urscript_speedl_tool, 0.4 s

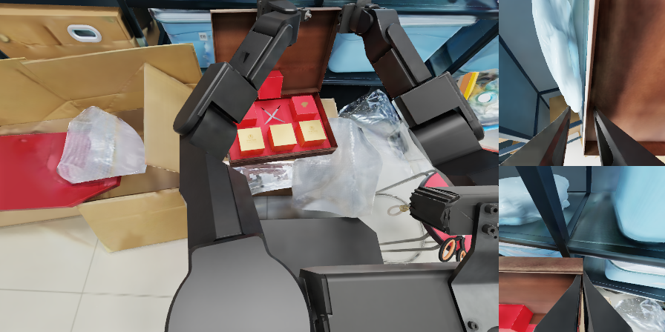R 290 433 676, -21 46 87, 98 9 19, 3. L 39 398 645, -32 32 89, 0 94 -34, 34. Camera 1091, 2 93 38, 100 -2 0

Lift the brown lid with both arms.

speedl(in_tool([0.000, -0.001, -0.001, 0.00, 0.00, 0.00]), a=5) # right
rq_move(255) # right
speedl(in_tool([0.003, 0.014, -0.072, 0.00, 0.01, -0.04]), a=5) # left
rq_move(164) # left
